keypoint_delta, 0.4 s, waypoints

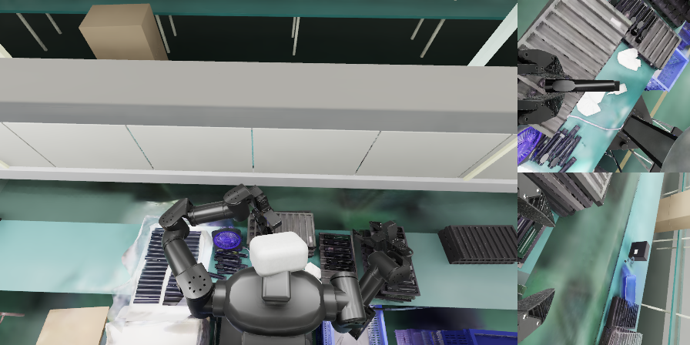R 495 1177 447, -30 59 75, 92 -1 38, 92. L 45 1138 405, 21 94 -25, -84 4 -54, 20. Camera 1417, 0 84 54, 100 0 0

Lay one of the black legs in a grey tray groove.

L546520552481500505467501472
